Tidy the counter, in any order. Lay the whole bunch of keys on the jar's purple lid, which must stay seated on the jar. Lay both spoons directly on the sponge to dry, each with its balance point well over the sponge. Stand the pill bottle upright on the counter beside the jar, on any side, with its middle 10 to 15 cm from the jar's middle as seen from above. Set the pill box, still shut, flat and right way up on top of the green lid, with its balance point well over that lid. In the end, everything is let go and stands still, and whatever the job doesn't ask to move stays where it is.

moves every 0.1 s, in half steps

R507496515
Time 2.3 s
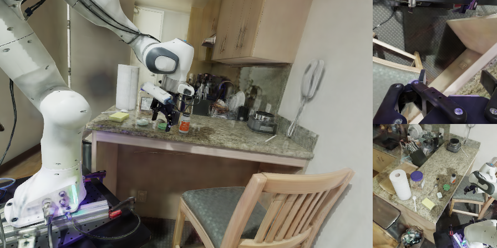C517 R482574451484597516427478565086e398472377

R516490532497498497500
R536478569496488494500
R555464606493476491500
R573456642490460488500
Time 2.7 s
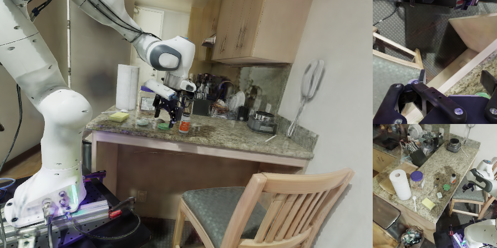C517 R485570458487598513423481561086e402470381

R584454664488444487500
R592456673486434486500
R596458672486430486500
R594466656486428486500
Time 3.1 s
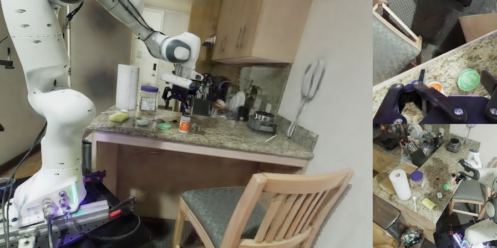C517 R496563483493599507407491535086e415468398

R588470641487426484500
R575480613490428488500
R562486591492430488500
R547494562492444493500
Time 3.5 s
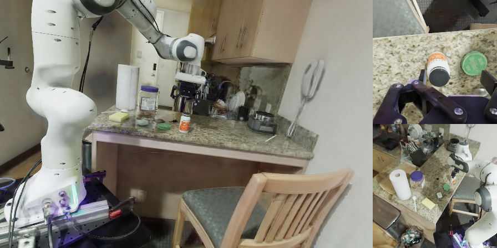C517 R505562499498600503400497505086e424470413

R536500545493456495500
R524504528495472496500
R517506517496482499500
R509500510496490499500
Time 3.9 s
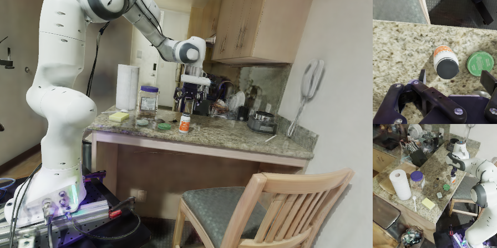C517 R509564504499600501401499489086e427472419

R508496507496492499500
R506492507499494497500
R504490506499494497500
R505490504499494497500
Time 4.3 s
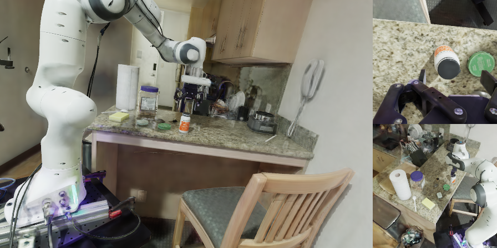C517 R509564504499600501401499488086e427472420

R505490504499494497500
R503492503
R501496503
hold
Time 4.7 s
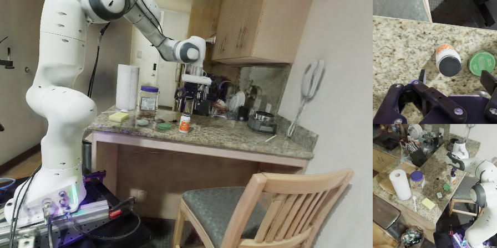C517 R509563505500600501401500486086e427472420

hold
hold
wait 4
R503514499
R507528498
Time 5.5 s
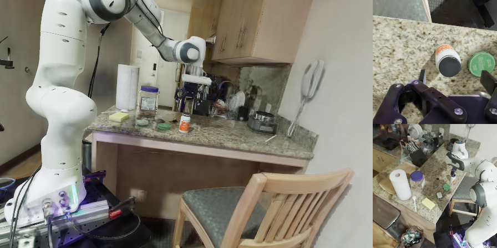C517 R509563505500600500401500486086e428472420

R507548498
R509564499
R508570501
R508570501
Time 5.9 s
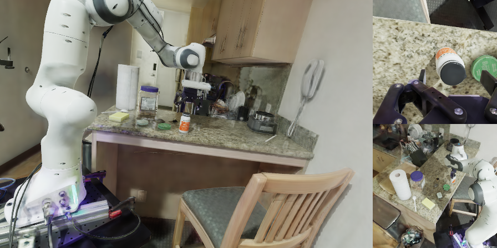C517 R510571505499600498401499485086e429473423

R506558500
R504546500507502498500
R503532499507502498500
R502526501507502498500
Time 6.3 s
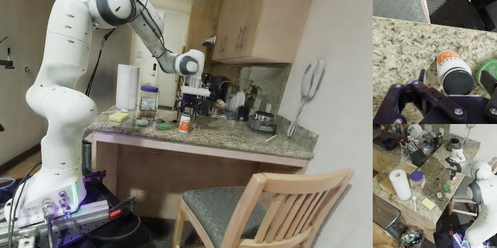C517 R510578505499600497401499485086e431474425

R502514501507502498460
R502508501507502498460
R502504501507502498460
R502504501509502499460
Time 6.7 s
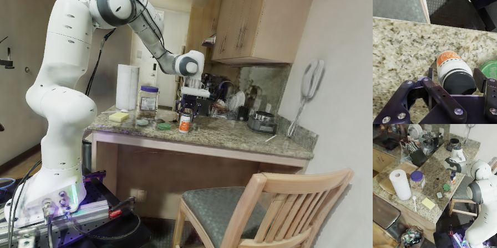C517 R510578505499600496401499485066e431474425

R502504501509502499460
R502504501509502499460
R502504501507502498460
R500502500506502500460
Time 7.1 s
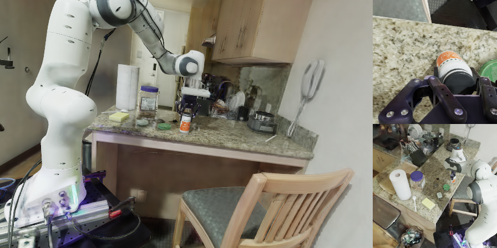C517 R511578505500600498401500485051e431474425

R496484499506502500460
R494466498
R486448516504490501490
R476434536504478501490
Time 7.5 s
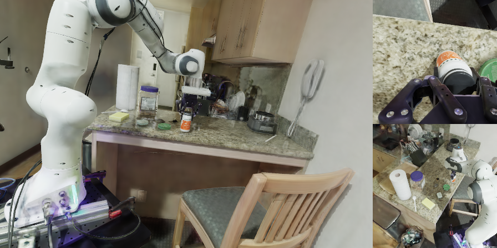C517 R511577505501600499401501485051e430474425

R453434581501456503490
R433438618499438504490
R418452651499420504490
R416466669497410503490
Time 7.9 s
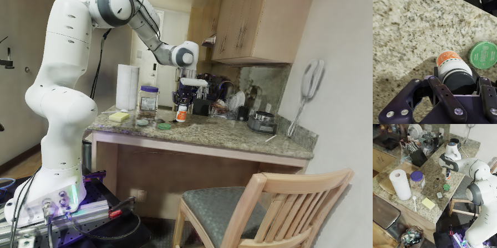C517 R502567521502600502412502453050e429475428

R421482678495404502490
R428492678494402504490
R433500680493402502490
R436504679493402502490
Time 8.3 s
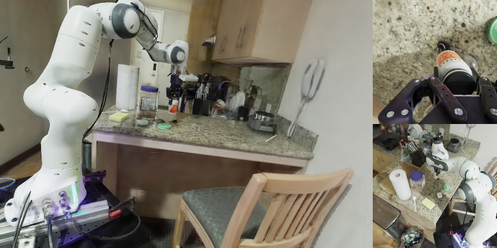C517 R488566547500600503446502416050e431482441

R443518666494402500490
R452528653494400498490
R470542615494410498490
R486548584494422498490
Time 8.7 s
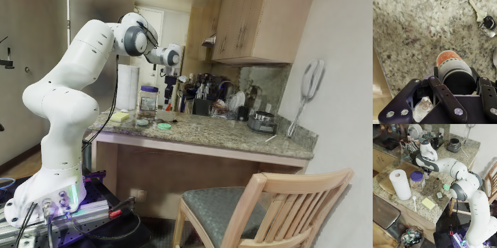C517 R479571567499600502493502400050e434494454

R501544549494444498490
R507536526494462498490
R507522511494480498490
R505514504495490496490
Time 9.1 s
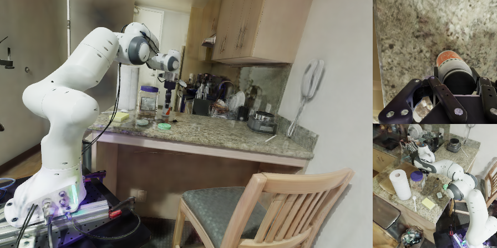C517 R479578572498600501512501401051e436500460

R503502503497494497490
R504502501
R504502501
R504502501
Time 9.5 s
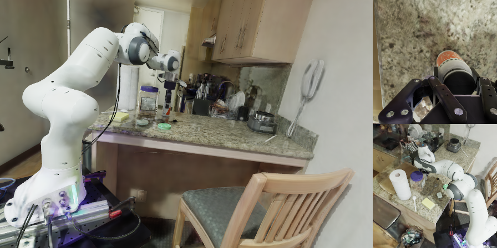C517 R479578572499600501514501401051e436500460

hold
hold
hold
hold
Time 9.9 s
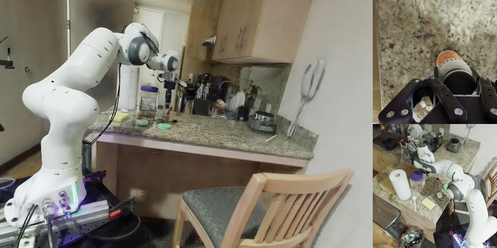C517 R479578572500600501515501401050e436500460

hold
hold
hold
hold
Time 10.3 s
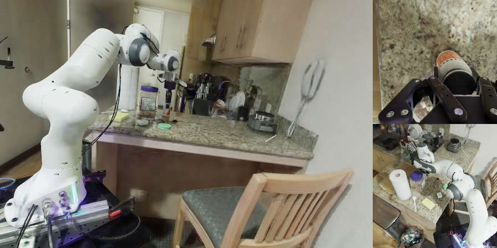C517 R479578572500600500515500401050e437501460

hold
hold
hold
R498500499498502499526
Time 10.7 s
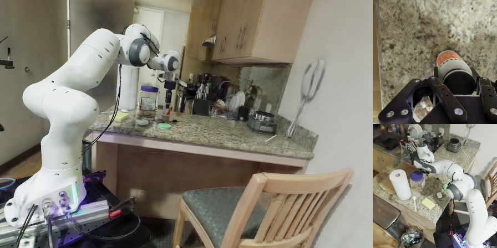C517 R479578572500600500515500401050e437501461

R498500499498502499526
R498500499500502500526
R497498501500502500519
R497478503502502501511
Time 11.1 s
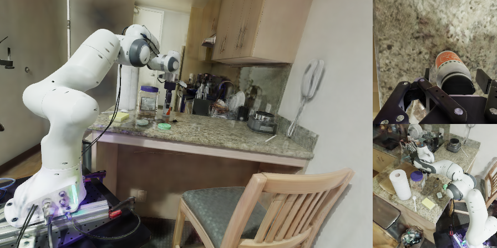C517 R479579572500600499514499401075e437502461

R499460504
R498430499
R499406497
R503406474500502500500
